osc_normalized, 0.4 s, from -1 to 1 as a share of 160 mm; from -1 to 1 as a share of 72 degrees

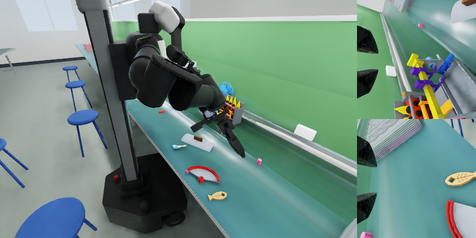R 314 -511 163, 37 -56 -74, 28 83 -48, 42. L 388 -6 278, 54 -63 -55, 66 73 -18, 25. Camera -78 -940 647, 23 83 -51, 96 -27 0

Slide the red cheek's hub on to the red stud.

[-0.071, 0.234, -0.038, 0.005, -0.058, 0.080, 0.08, 0.000, 0.000, 0.000, 0.000, 0.000, 0.000, 0.47]
